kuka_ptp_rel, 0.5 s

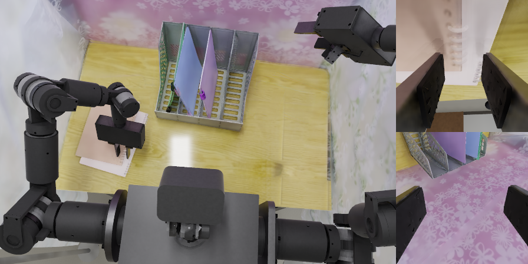R joints -87 -95 100 -67 31 -79 29, 434 -233 589, 46 52 -72, 6 79 61, 65. L joints -39 95 -131 102 19 58 -43, 257 276 39, -42 6 -91, -14 -99 0, 30. Camera -12 -12 1239, 30 2 -95, 8 -100 1

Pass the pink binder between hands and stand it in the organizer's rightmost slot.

R: GRIP(64.9)
L: PTP_REL {A1 0.56, A2 0.29, A3 -0.12, A4 -0.06, A5 0.25, A6 -0.47, A7 -0.30}
L: GRIP(28.0)
